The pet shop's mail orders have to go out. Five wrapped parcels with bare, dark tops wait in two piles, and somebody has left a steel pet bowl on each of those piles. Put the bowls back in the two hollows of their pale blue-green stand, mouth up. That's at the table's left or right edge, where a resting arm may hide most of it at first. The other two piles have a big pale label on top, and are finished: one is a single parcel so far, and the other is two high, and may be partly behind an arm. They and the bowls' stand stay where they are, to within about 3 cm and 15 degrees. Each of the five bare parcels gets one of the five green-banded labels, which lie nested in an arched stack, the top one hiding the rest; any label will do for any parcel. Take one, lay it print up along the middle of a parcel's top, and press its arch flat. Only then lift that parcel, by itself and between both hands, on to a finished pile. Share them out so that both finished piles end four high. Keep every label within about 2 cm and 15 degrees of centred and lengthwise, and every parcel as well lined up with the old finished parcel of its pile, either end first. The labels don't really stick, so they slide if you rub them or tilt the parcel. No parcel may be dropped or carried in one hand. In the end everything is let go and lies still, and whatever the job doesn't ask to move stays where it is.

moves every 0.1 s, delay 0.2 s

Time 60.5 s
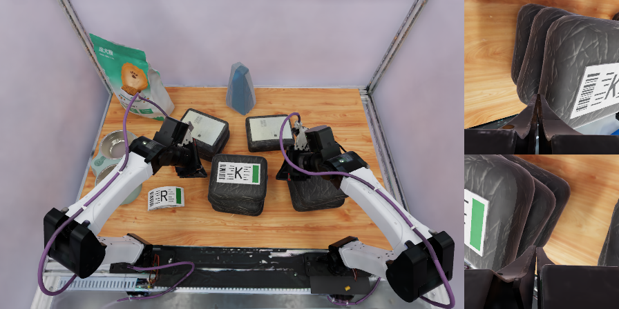C559 R531699350446575539584549522000 L472699351545584531587451507000

R491511496504492502500 L502505507506497499500
R492511496503492502500 L502505507505497499500
R491510496502493502500 L504503506505497499500
R491512496501495501500 L506502506505498499500
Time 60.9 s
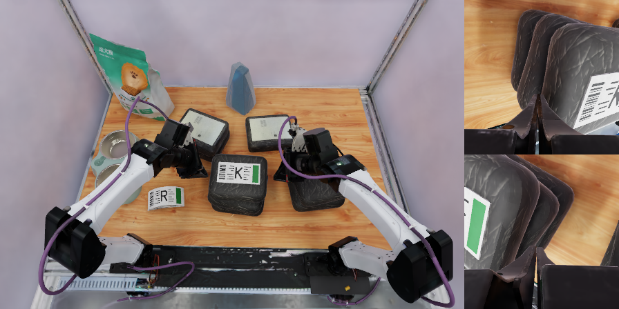C559 R529701351443572540582549529000 L472701352544583533587451508000

R493511495500496501500 L505501505505498499500
R496512495499497500500 L503501505504497499500
R499512496 L500501505504497500500
R500512496 L500501505503497500500
